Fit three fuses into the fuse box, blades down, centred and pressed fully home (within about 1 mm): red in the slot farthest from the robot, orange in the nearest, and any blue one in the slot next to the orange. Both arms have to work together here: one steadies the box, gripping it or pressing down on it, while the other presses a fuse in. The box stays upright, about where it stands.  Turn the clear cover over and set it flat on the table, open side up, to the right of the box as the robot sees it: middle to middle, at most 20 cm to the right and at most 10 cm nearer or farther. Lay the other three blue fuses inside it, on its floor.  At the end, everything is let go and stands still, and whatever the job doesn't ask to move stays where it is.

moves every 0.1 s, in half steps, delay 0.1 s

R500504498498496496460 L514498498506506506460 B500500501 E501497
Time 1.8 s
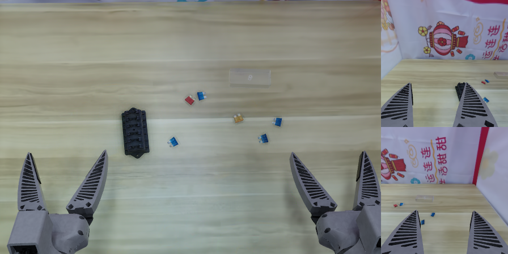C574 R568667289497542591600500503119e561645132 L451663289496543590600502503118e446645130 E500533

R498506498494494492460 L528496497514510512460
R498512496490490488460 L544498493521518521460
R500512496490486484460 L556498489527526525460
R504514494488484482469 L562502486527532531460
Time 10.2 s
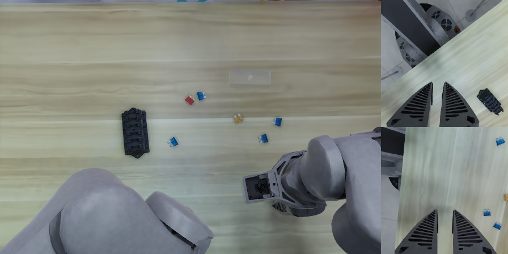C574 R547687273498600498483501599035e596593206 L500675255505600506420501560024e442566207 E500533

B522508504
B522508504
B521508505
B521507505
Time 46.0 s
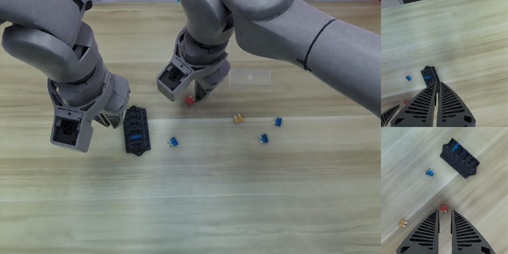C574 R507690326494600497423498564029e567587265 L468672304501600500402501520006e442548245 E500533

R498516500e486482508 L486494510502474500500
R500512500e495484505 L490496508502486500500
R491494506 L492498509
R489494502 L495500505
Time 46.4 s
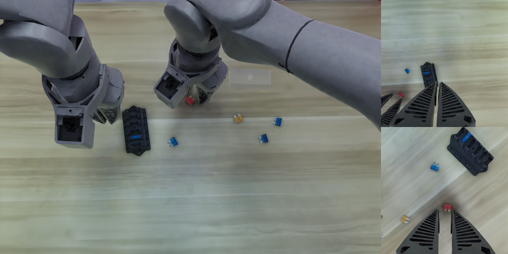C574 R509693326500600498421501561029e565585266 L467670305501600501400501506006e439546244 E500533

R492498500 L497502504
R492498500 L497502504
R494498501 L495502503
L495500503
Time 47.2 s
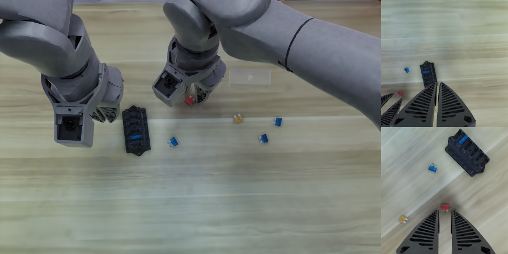C574 R508692326499600498421500561029e564585266 L467670305501600501400501506006e439545244 E500533

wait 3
R498508500500506500500
R498516500500510500500
R500518498498508500500
R501516496
R503514496e495486505
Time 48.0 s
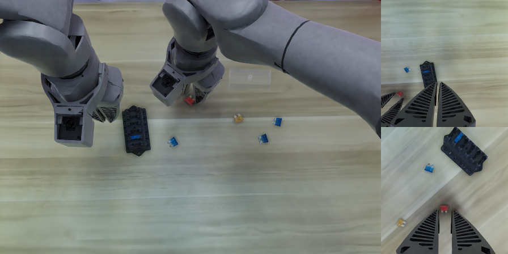C574 R507694326499600498424500565029e563585267 L467670306501600501400500506006e439546244 E500533

R501512496e495482505
R501500506
R501502504
R504502501
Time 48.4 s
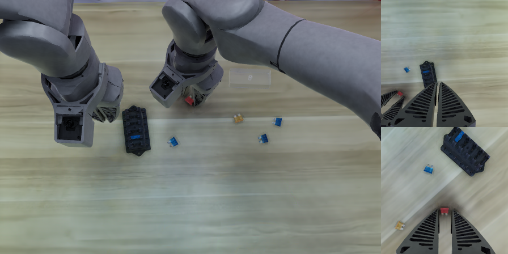C574 R507696326498600497424501565029e562584267 L467670305501600501400500506006e439546244 E500533

R506502499
R506502499
R504502499
R504502501
R504502501
R504502501500500500495
R506500501500500500495
R504500501500500500495
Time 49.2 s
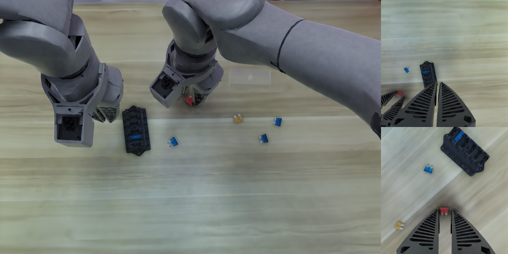C574 R507696326498600497424500565026e562584267 L467670305501600501400500506006e439546244 E500533

R502500502500500500495
R502500502500500498495
R500500502500500500495
R500500502500500500495
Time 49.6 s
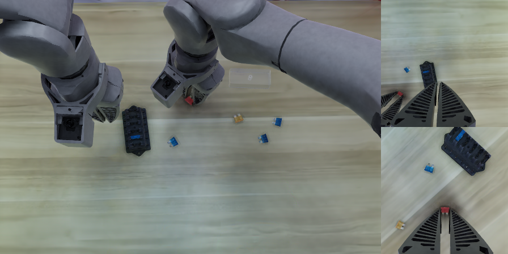C574 R507696326499600497424501565019e563584267 L467670305501600501400500506006e439546244 E500533

R500500502500500500495
R500500500500500500495
R500500500500500500495
R500502500500500500495
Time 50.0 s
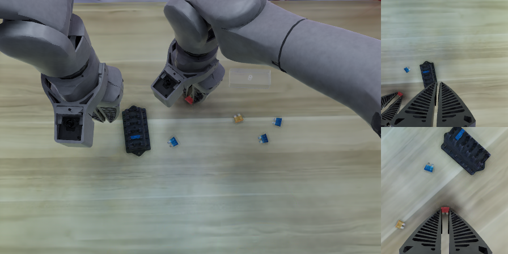C574 R508696326499600497424501565015e563584267 L467670305500600501400500506006e439546244 E500533

R498498500500500500509 L502500498500500500508
R498494500 L502500498500500500508
R498488500 L504500499500500500506
R496482501 L508500500
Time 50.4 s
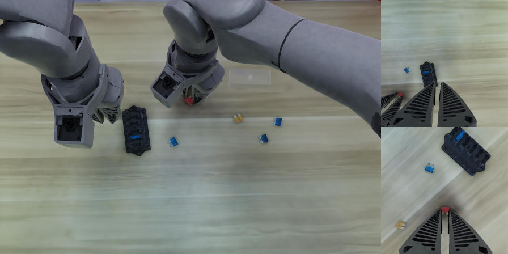C574 R507696326499600497424501565015e563583267 L467670305500600501400500506012e439546244 E500533

R490480500498504508500e508476500 L510500500
R486480497497508516500e519478498 L513498498
R482478501493512525500 L513498498
R478482496490516531500 L513498498
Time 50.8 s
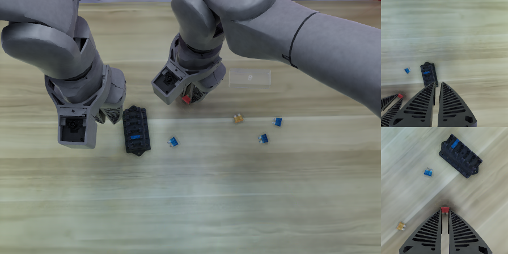C574 R505692325491600496426497568015e565581266 L468670305500600501400500506012e440546244 E500533

R479490492490518533500 L513498498
R478494486487518534500 L513498498
R477496483485518534500 L515498499e493504503
R477500483484520532500 L515498499e491504504
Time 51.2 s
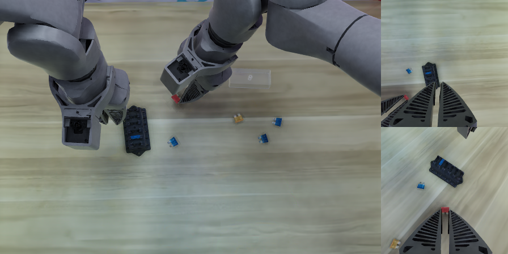C574 R500689324468594491437486576015e572584263 L470670305500600501400500506012e440546244 E500533

R476502479484518532500 L507504497
R474502479484518532500 L507502497
R478502477484518532500 L509500498
R478500475484518532500 L513500496
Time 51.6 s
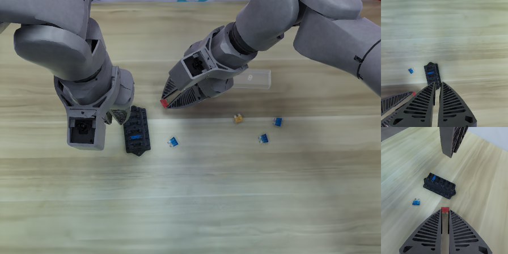C574 R493687320446583486450482585015e577591259 L471670304500600501400500506012e440546244 E500533

R482498476484518532500 L515500497
R484498477484518532500 L513500496
R488496477484520532500 L513500496
R490492478484520532500 L513500496
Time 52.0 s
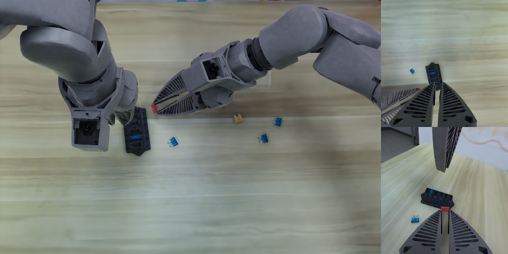C574 R489685316427567486466482592015e581598254 L472670304500600501400500506012e440546244 E500533

R492490476484518531500 L515500497
R492490478484518531500 L513500496
R490492476484518531500 L513500498e493508505
R489492473484518531500 L513500498e493508505
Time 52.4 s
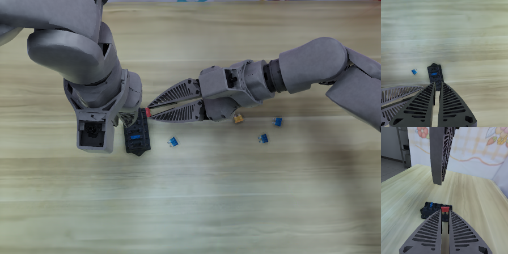C574 R486682312412546490482485597015e585605248 L474670303500600501400500506012e441546244 E500533

R487494473484518531500 L507506497
R485496473484518531500 L507506497
R483500472484516531500 L507506497
R483502474486514528500 L507508497
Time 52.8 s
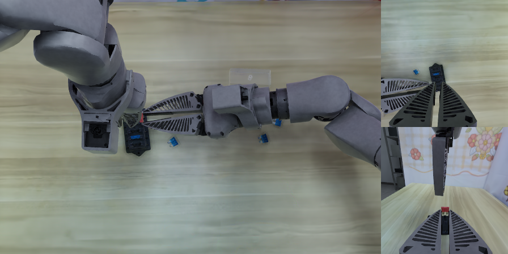C574 R482678308403524498496493600015e586613241 L475670303500600501400500506012e440546245 E500533

R486506477490508519500 L506506499
R489506486494504511500e496526481 L506506499
R487502493497504506500e496518487 L506504499
R488508488495502503500 L504504501
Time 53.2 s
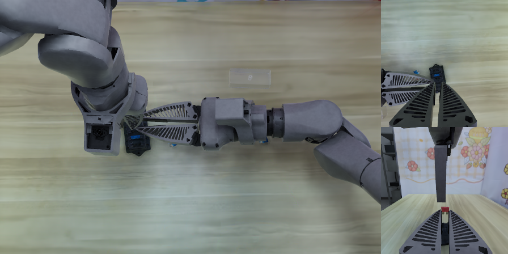C574 R479678305401512503502498600015e585620237 L476671303500600501400500506012e440547245 E500533

R490506488495502503500 L504504501e491508504
R489502494 L504504501e491510504
R486500497 L500506500
R490502498
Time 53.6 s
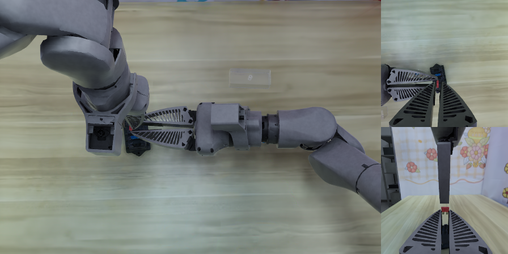C574 R477678304401511504504500600015e585621236 L476672303500600501400500506012e440548245 E500533

R494502497
R496504497
R498504498
R500504498
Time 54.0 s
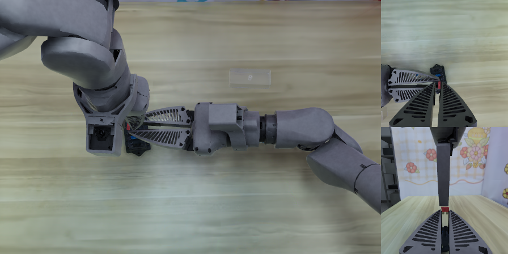C574 R476678304401510504504500600015e585621236 L476672303500600501400500506012e440548245 E500533

R500504498
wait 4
L498510502498500500500
L495518503496500501500
L498520498
L505518493
L503512493
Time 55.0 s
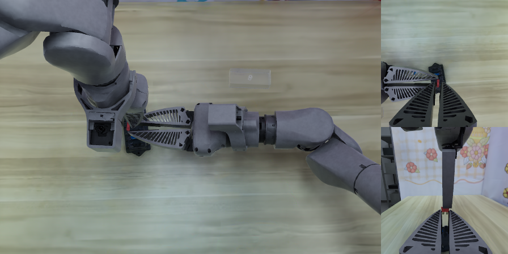C574 R476678304401510504504500600015e585621236 L476675304500600500400500505012e441552246 E500533

L501508496
L501504496
L501502496e491502502
Le491502502
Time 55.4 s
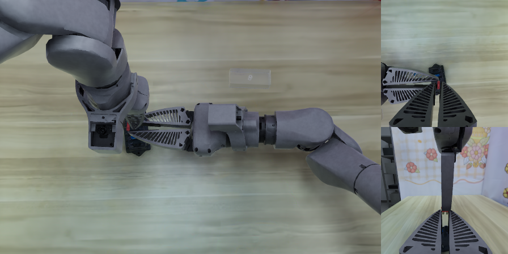C574 R476678304401510504504500600015e585621236 L476676304500600500400500506012e441553246 E500533

L499504496
hold
hold
hold
